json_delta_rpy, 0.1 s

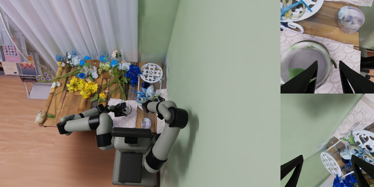R 313 -172 321, 56 -53 -64, -33 56 -76, 89. L 299 103 104, 2 -72 -70, -97 -17 15, 39. Camera -160 -37 1362, 46 1 -89, 6 -100 2

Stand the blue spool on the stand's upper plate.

{"right": {"grip": 1.00}, "left": {"position": {"x": -2.8, "y": 8.6, "z": 13.7}, "rotation": {"roll": -1.8, "pitch": -1.0, "yaw": -3.7}, "grip": 0.44}}
